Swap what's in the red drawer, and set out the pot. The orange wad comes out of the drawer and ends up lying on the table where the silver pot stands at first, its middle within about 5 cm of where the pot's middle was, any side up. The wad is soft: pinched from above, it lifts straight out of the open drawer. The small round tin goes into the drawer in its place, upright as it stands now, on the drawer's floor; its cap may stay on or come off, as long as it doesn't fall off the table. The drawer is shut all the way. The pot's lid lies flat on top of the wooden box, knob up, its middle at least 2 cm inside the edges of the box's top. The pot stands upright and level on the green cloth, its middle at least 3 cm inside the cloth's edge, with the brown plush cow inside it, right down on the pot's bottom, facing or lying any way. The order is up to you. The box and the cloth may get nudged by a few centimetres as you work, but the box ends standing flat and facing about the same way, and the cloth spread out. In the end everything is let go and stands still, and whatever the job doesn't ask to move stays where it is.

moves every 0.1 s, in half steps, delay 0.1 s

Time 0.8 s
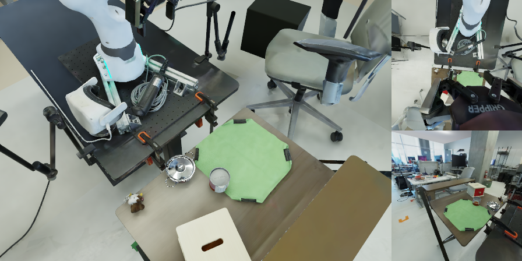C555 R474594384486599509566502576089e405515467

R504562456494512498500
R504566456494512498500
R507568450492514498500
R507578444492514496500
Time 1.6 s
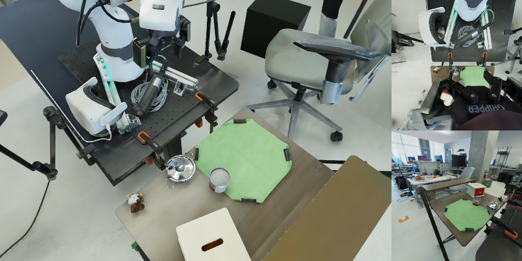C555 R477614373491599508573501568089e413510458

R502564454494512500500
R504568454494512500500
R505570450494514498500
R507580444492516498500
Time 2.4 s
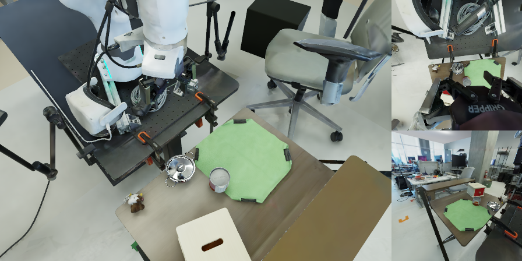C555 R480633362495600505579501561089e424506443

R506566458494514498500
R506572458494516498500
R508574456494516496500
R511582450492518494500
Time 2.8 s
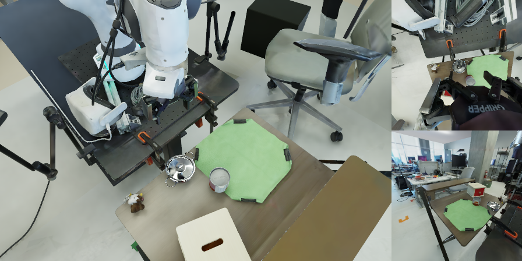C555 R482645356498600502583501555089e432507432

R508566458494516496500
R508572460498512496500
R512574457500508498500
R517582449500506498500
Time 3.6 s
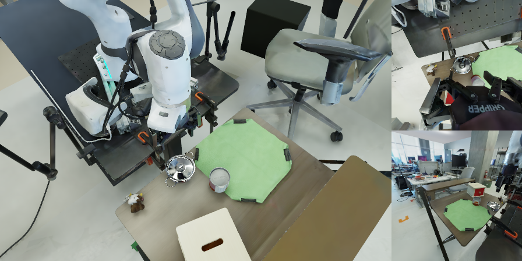C555 R483664349499600501587501550089e445512413

R512556467
R510548470
R507534474
R507526476
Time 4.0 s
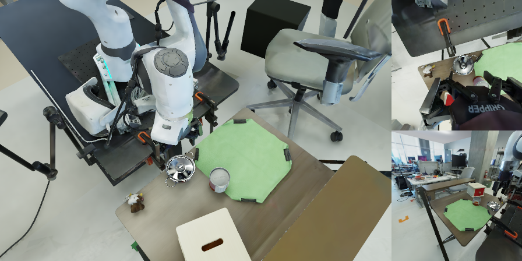C555 R484673347498600501587501549089e450516406

R507522478
R507520480
R507520482
R509522482
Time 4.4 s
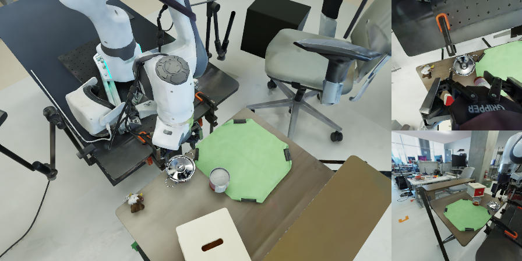C555 R485675346498600501587501549089e452518403

R509522484
R509516484
R507510484
R507506484
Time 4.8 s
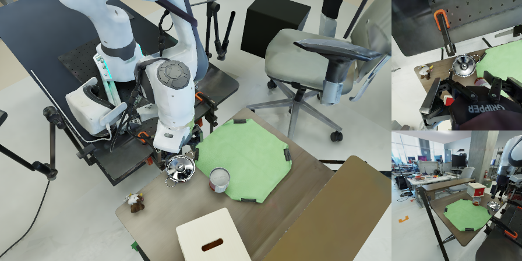C555 R485678345498600501587501549089e453520401

R505502486
R505500486
R505500488
R505500488
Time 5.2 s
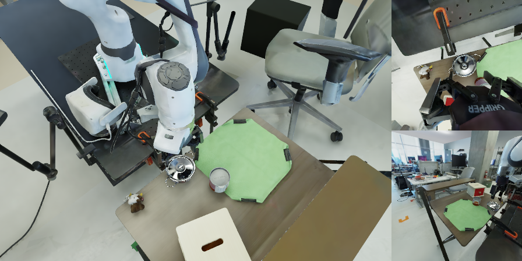C555 R485678345499600501587501549089e453520400

R502502492
R502502496
hold
hold
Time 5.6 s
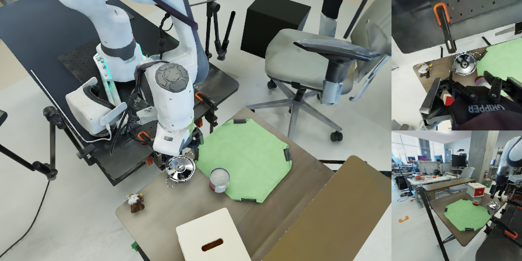C555 R486679343500600501587500550089e453520400

hold
hold
hold
R500504502498500500465
R498510502498500500465
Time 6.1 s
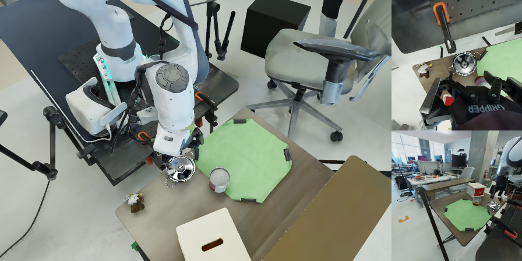C555 R486679343500600500587500550086e454521399

R498516502500500500468
R496522504500500500477
R496522504500500500486
R498522502500500500495
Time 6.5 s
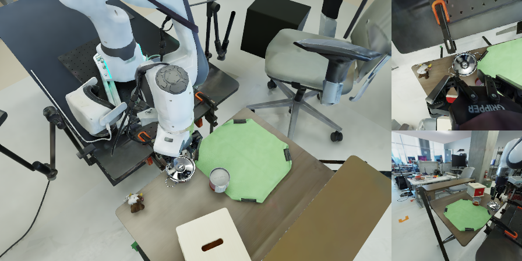C555 R486681344500600500587500550056e454521398

R498522502
R498522500
R498518500
R498518498500500500482
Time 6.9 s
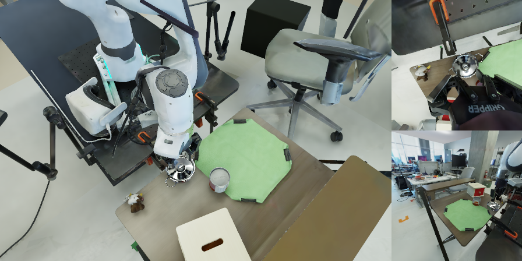C555 R485684344500600500587500550053e456523396

R500518498500500500482
R500520498500500500485
R500522498500500500494
R500522500
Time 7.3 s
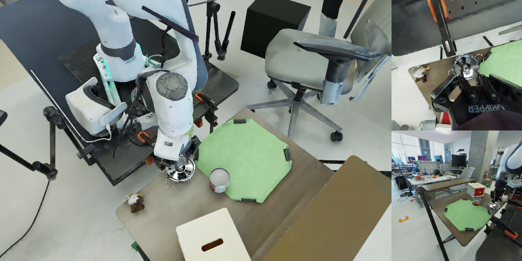C555 R485686344500600500587500550035e456525395

R500522498
R500522498
R500518498
R500518498
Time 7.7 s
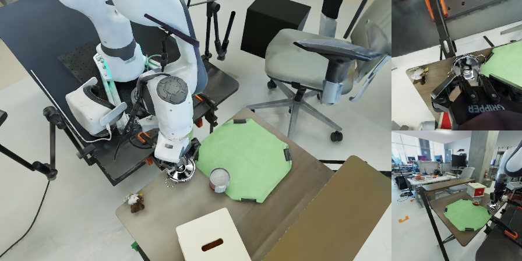C555 R485689344500600500587500549035e458527393

R500516498
R500518498
R500518498
R500518498
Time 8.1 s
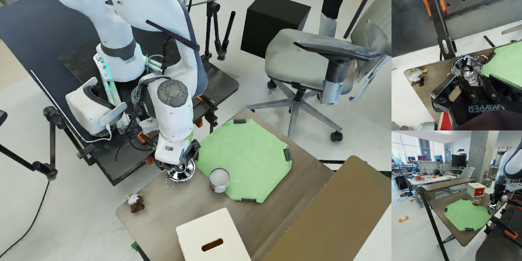C555 R485692344500600500587500549035e459529391

R500518500
R500514500
R500510500
R500500500
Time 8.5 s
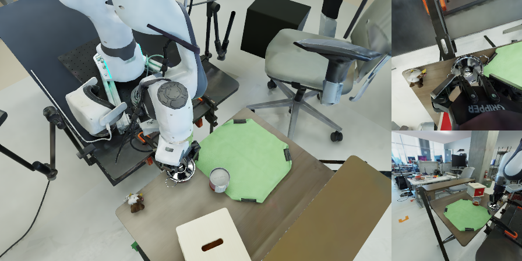C555 R485693344500600500587500550035e459529390

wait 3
R500500500500500500464
R500500500500500500464
R498500502500500500467
R496502504500500500476
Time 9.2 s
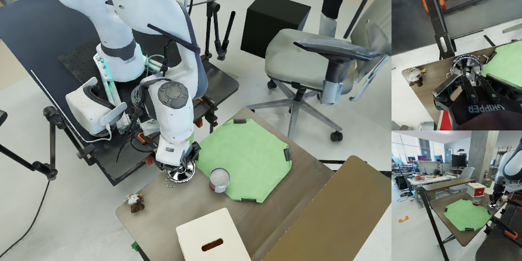C555 R486692343500600499587500550021e459529390

R496502504500500500482
R496502504500500500482
R496502504500500500482
R496502504
R496502504
R496502504
R496502504
R496478504
R496456504
R500414498
R505372490
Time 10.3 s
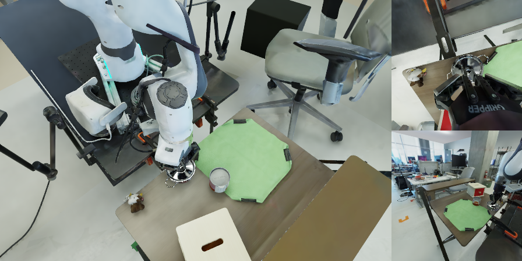C555 R485691343501600499587500549018e457527392

R512348467
R517338449
R523364435
R528398423
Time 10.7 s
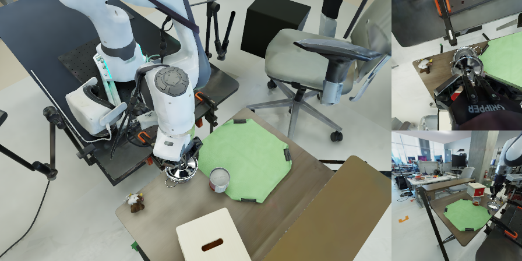C555 R488673336502600498587499549018e453520399

R528430419
R531458413504498504490
R531474407504498506490
R533486402504500506490
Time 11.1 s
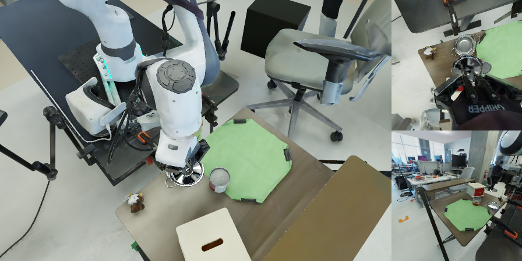C555 R492664325502600498587499549018e451519400

R535494396504500506490
R538498394504500504490
R538498392504500504490
R540498392
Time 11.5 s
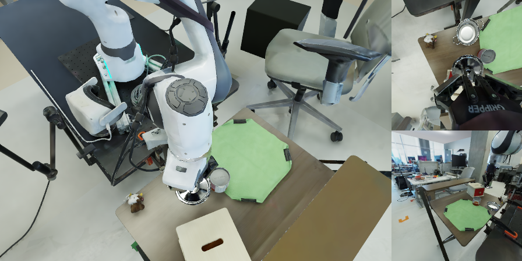C555 R497664311502600498587499549018e454525394

R542496394
R544496394
R546498394
R543500396
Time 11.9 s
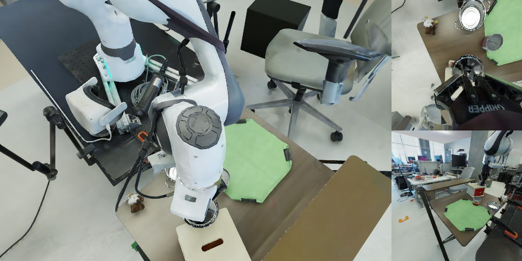C555 R502665297502600498587500549018e458532386

R541500404
R538506416
R534508430
R529508441
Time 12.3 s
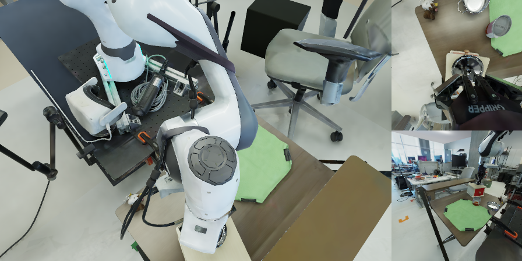C555 R506667286501600498587500549018e460541380

R527504451
R522496465
R517496477
R515498485
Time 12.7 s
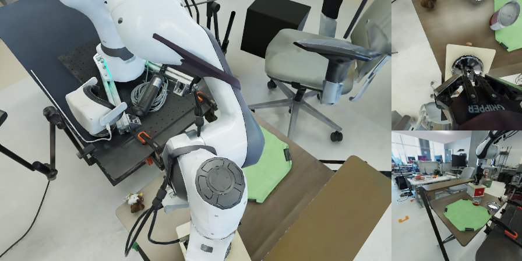C555 R508670280501600498587500549018e462547376

R513500491
R510502493
R510502493
R510500493
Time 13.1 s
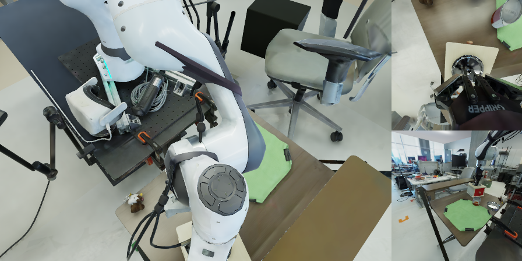C555 R508672280501600499587500549018e462549375

R510494493
R510494495
R510494495
R510494497
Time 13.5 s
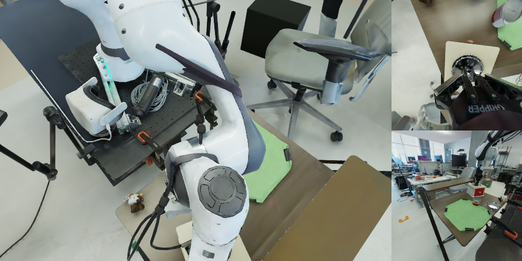C555 R508672279501600499587500549018e463550375

R508494496
R508494498
R506494498
R504496500
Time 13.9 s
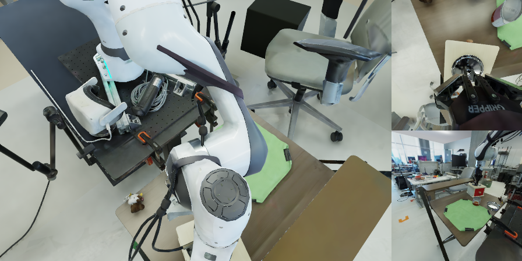C555 R509672279501600500587499549018e463550375

R502496500
R500496500
R500496500
R500496502
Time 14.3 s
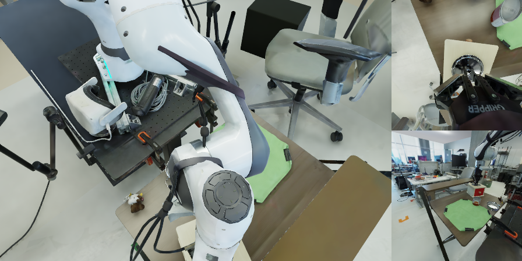C555 R509672279501600500587499549018e463551374

hold
R498498502
R496498500
R496498500
R496498500
R496498500
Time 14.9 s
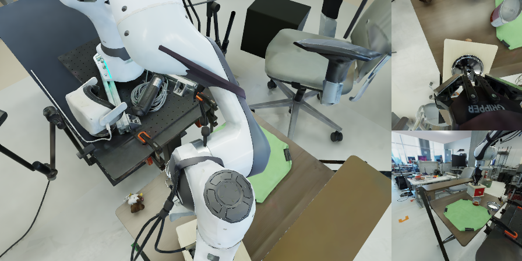C555 R510672279501600500587499550018e463551374

hold
hold
hold
hold
hold
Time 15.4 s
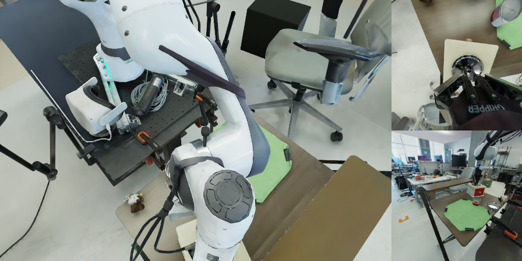C555 R509672279500600500587500549018e463551374

hold
hold
R498498502500498500518
R498498502500498500518
R498498502500498500518
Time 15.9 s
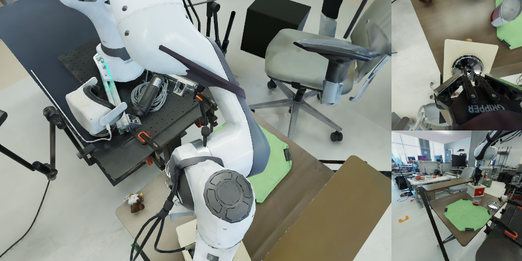C555 R509672279500600500587500549025e463551375

R498498502500498500511
hold
hold
hold
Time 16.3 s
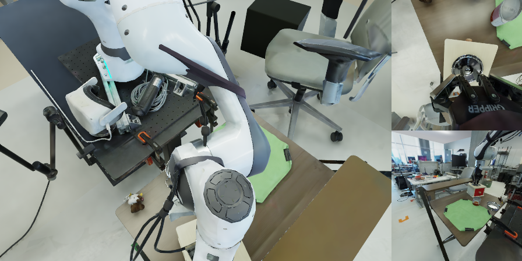C555 R509672279500600500587500549036e463551375

hold
R498500504
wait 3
R500480508
R499462514
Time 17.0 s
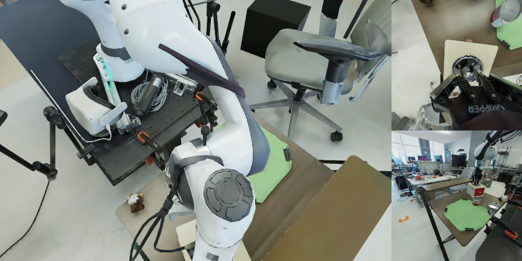C555 R509671279500600500587500549036e463549375

R494460542500502500500
R488464569500506500500
R485476589500508500500
R483484599498512500500
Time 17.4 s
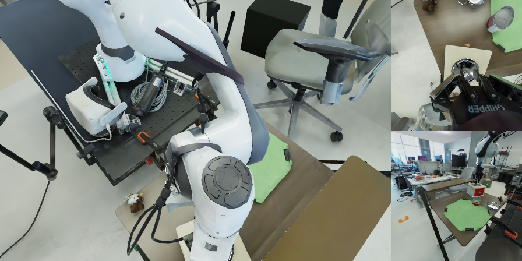C555 R508666286500600501587500550036e462543379

R483490601496516500500
R481494601496518500500
R479494599496520500500
R477494597494520498500
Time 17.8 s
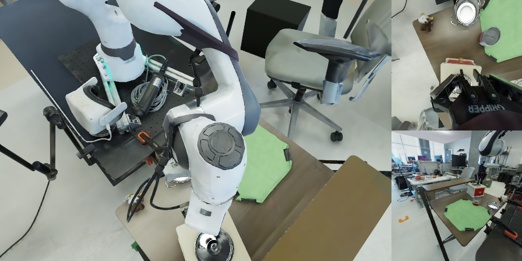C555 R505666301499600503589500546036e460534386

R477492593494520498500
R477492593494518498500
R479492593494518498500
R481490591492518498500
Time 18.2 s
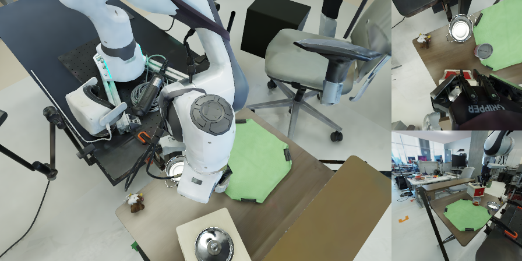C555 R502666316499600503591500541036e458526394

R483494589492520498500
R483498589492520498500
R483502587494520498500
R484514581494520498500
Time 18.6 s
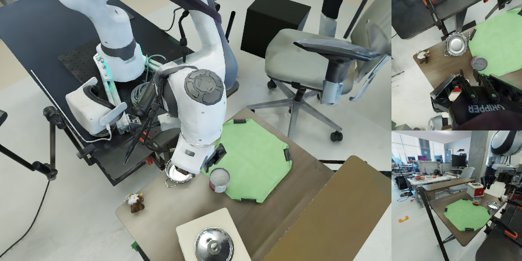C555 R500667330499600503593500536036e456521400

R484524575492520498500
R487528563492520498500
R492538546492516498500
R497542526492512496500
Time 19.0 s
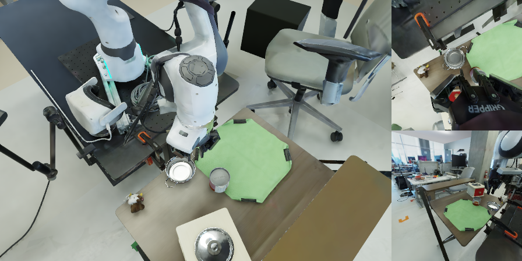C555 R496671343498600503595501530036e455519404

R501542510494510496500
R506540500494510496500
R510538495494510496500
R515536489494510496500
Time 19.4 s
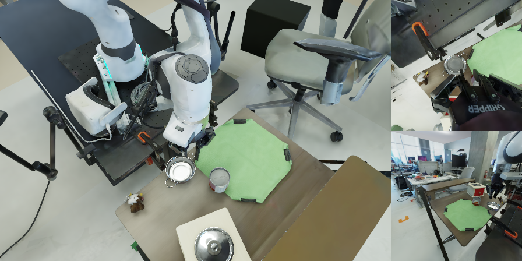C555 R494677349498600502596501530036e457519404

R517534485494510496500
R519532483496510496500
R519530481496510496500
R519530479496510496500
